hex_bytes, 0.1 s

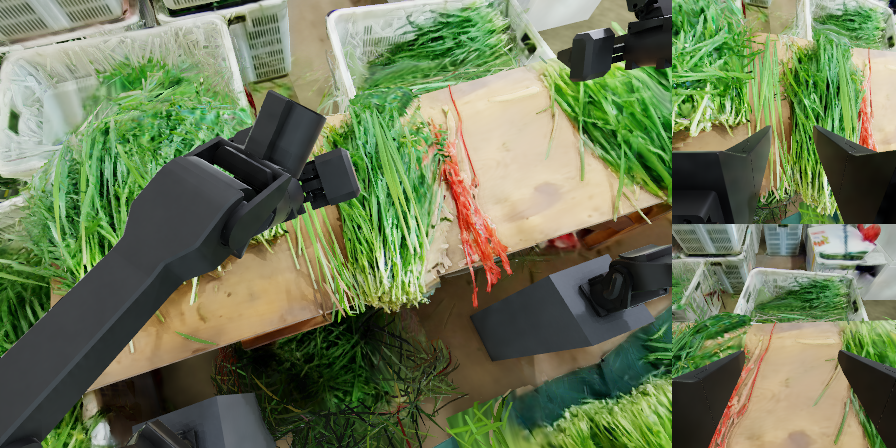R 406 380 488, -24 65 72, 95 0 31, 86. L -55 432 253, 13 82 56, 94 -29 20, 38. Camera 656, 0 91 43, 100 0 0

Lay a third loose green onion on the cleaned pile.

8008008008008008000008167D47F28008008008B1
